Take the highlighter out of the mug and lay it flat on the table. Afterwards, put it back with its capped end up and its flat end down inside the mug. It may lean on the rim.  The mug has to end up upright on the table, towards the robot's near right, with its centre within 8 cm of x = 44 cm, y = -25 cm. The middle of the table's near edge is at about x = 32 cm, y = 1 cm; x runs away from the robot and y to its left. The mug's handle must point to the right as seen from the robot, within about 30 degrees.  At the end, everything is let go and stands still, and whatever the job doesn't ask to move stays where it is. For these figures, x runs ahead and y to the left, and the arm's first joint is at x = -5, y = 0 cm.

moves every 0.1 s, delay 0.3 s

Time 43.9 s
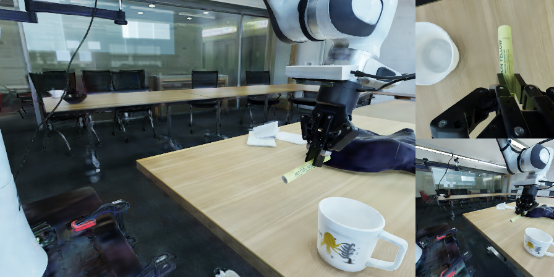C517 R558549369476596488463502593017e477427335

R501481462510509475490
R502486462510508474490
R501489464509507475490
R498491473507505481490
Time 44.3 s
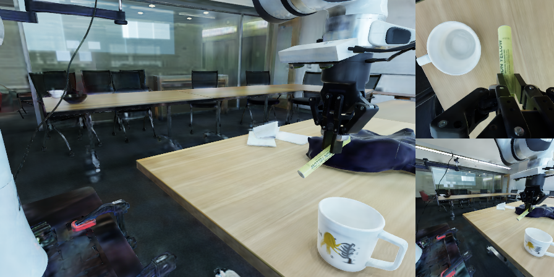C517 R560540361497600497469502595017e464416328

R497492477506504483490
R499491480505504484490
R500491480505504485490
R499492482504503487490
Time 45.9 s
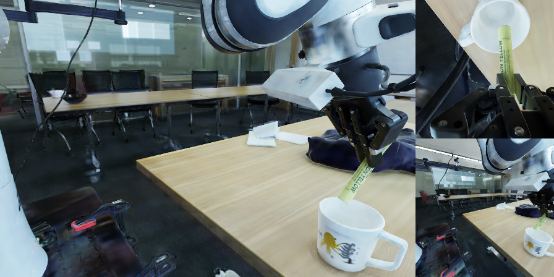C517 R566537340544590507483500599017e452411320

R498492495501500497490
R497493497
R497495499
R498497500
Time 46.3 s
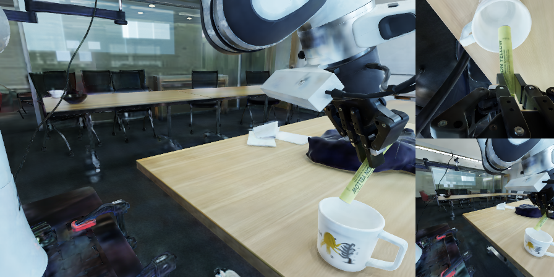C517 R566537340545589507483500599017e452410320

hold
hold
hold
R501502500
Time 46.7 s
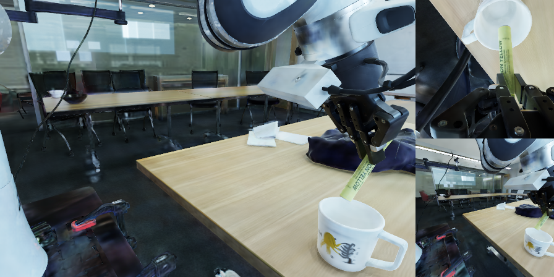C517 R565535339546588508483500599017e450410320

R501502500
R501502500
R501502500
R501502500
R501502500
R501502500
R501502500
R501502500
R501502500
R501501501
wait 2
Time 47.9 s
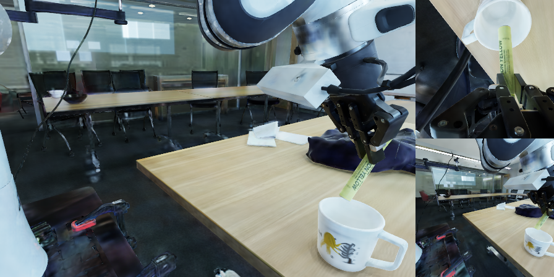C517 R565535339546588508483500599017e450410320

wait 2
R502505501
R502510500
R501525500
R501538500
R501546499
R501546499
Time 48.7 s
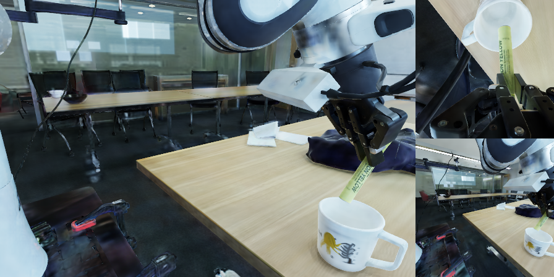C517 R565537339547588508483500599017e452410320

R501538498
R502530499
R504523500
R505518500
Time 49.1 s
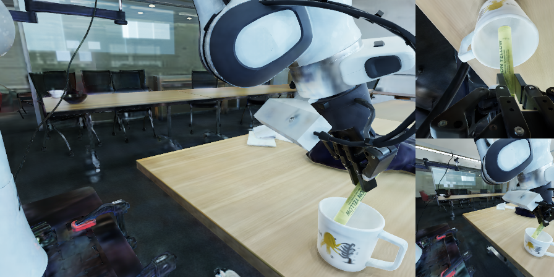C517 R565549339546588508483500599017e461414321

R505514500
R505512500
R505511500
R504510500
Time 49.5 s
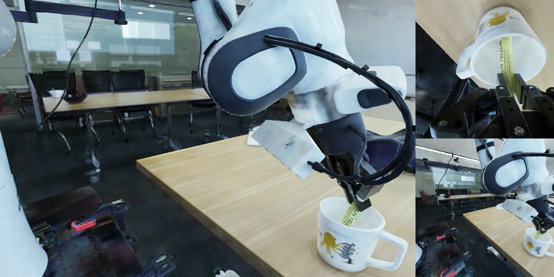C517 R564556339546588508483500599017e467417322

R504510500
R504509500
R504508500
R504506499
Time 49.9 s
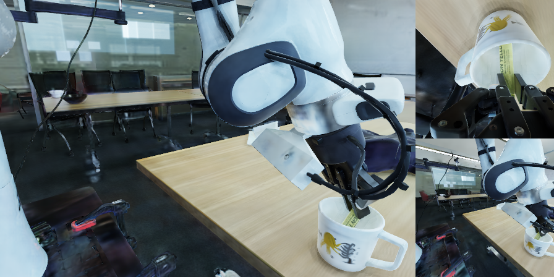C517 R564559339546588508483500599017e470419322

R504503499
R503502499
R502502499
R502502500
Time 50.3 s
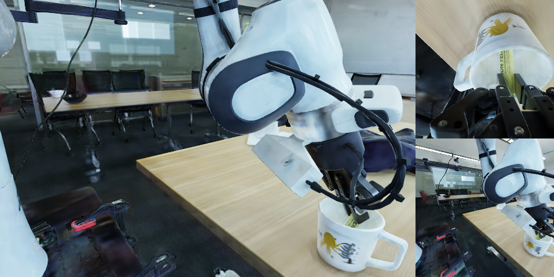C517 R565561339546588508484500599017e472421322

R502501500
R502501500
R501501499
R501501499
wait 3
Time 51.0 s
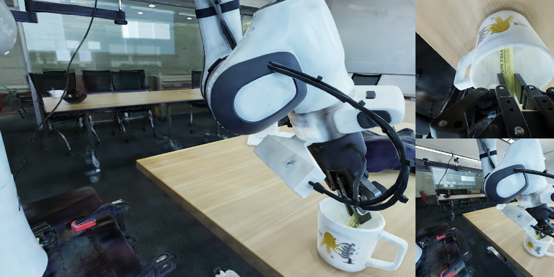C517 R565561339547588508483500599017e473421322

hold
R499501500500500500519
R498500500500500500519
R498499500500500500519
R499498500500500500511
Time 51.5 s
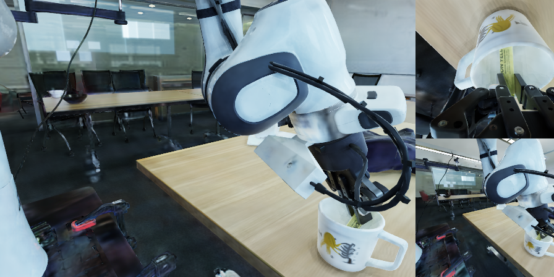C517 R566561339547588508483500599017e473421322

R498490500
R497484500
R492466499499500504500
R487448498498500507500
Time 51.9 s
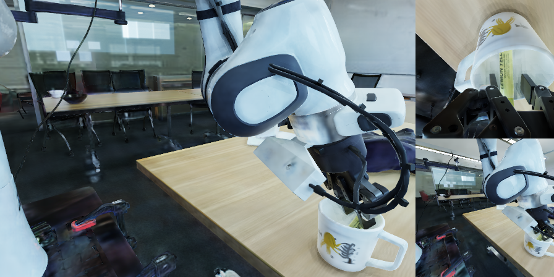C517 R565562339546588508483500599036e474421322

R483437498498501512500
R481431500498501515500
R481441503499501513500
R483455503499501510500
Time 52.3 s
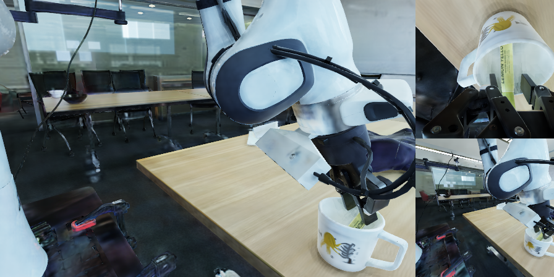C517 R565558338542590507483501599036e468418322

R486473501500502506500
R489486501500502504500
R492493501500502502500
R493494502
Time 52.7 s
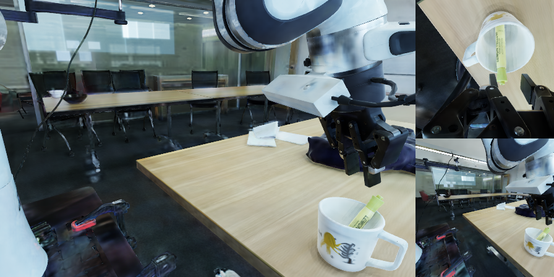C517 R562543338531595505482501598036e454411321

R494494502
R494494502
R495493502
R496494502
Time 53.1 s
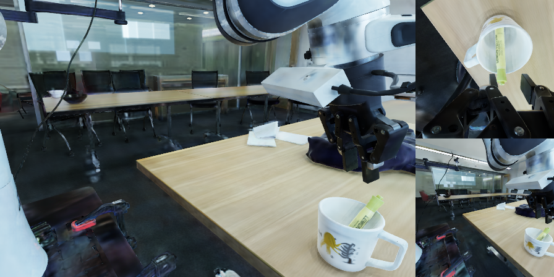C517 R561542337530595505482500598036e452411320

R497495501
R497498500
R497500499
R498502499
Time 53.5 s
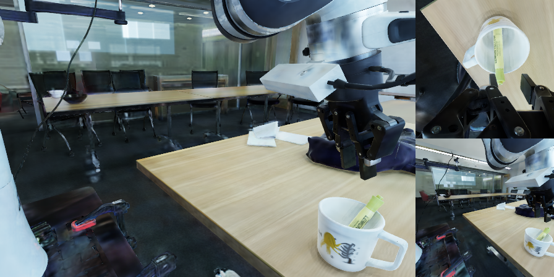C517 R560541338529596505483500599036e451410320

R499502499
hold
hold
hold
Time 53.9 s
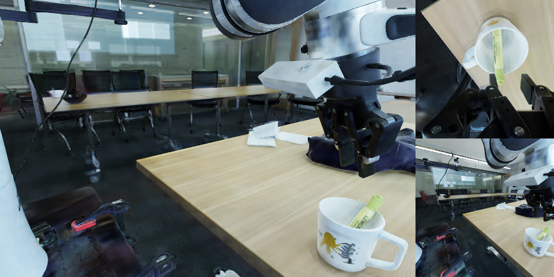C517 R560540338529596505483500599036e450410320

hold
hold
hold
hold
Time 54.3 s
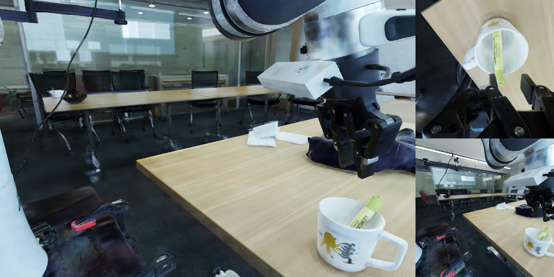C517 R559540338529596505483500599036e450410320

hold
hold
hold
hold
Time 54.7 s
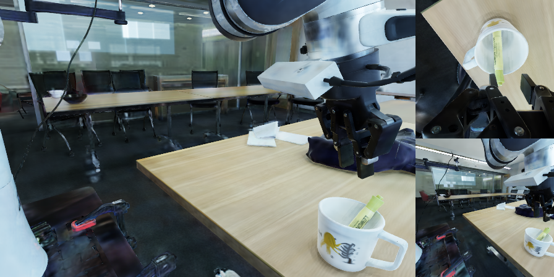C517 R559540338529596505483500599036e450410320

hold
hold
hold
hold
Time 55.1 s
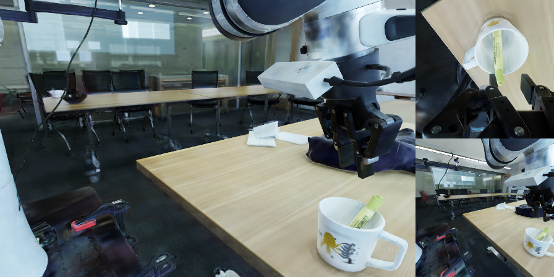C517 R559540338529596505483500599036e450410320

done
